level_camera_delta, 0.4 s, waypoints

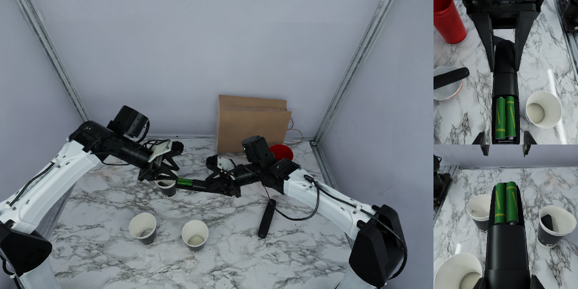R -7 601 391, -89 45 -1, 0 1 100, 33. L -111 541 392, 76 65 0, 0 0 -100, 30. Camera 853, 2 73 68, 100 -2 0

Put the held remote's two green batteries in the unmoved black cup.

R500500500500500500467 L528531501499500500499
